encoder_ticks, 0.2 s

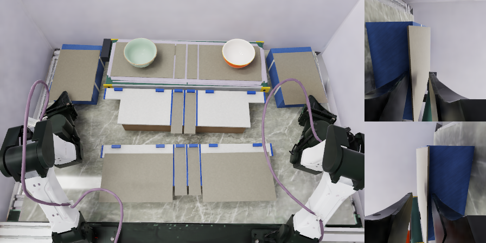R joints -18 124 37 79 11 85, 461 -451 78, 87 -48 -13, -16 -3 -99, 31. L joints 14 124 38 79 -17 -86, 466 442 77, 84 52 -13, 16 -2 99, 32. Camera 6 6 914, 41 1 -91, 2 -100 0
1841,3463,2472,2951,2169,3018,31,2211,3461,2479,2948,1858,1073,32

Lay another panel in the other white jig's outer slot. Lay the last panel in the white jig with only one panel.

1843,3450,2474,2922,2181,3023,28,2212,3449,2480,2919,1849,1064,25
